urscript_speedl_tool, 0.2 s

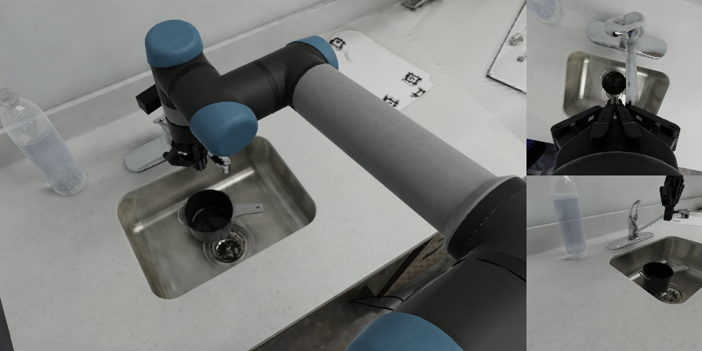R -119 680 450, 0 100 0, 71 0 70, 1. Camera 816, 0 85 53, 100 0 0

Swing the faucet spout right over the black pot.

speedl(in_tool([-0.003, 0.000, 0.001, 0.00, 0.00, 0.00]), a=5)
rq_move(254)
